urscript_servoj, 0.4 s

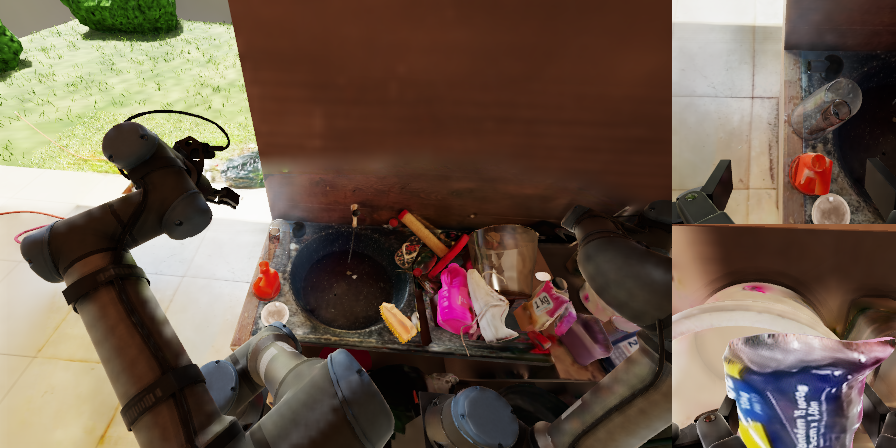R joints -127 -119 -86 -53 77 -132, 459 -885 149, 4 -31 -95, 100 5 3, 76. L joints -44 -54 -110 -85 69 40, 378 365 421, 48 -2 -88, 1 -100 3, 87. Camera -121 25 931, 67 4 -74, 8 -100 2
servoj([-2.2183, -2.0793, -1.4986, -0.9164, 1.3481, -2.2970]) # right
rq_move(35) # right
servoj([-0.7719, -0.9494, -1.9264, -1.4808, 1.2094, 0.7013]) # left
rq_move(2) # left

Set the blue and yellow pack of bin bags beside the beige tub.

servoj([-2.1446, -2.1744, -1.3636, -0.9178, 1.3940, -2.0612]) # right
rq_move(150) # right
rq_move(0) # left
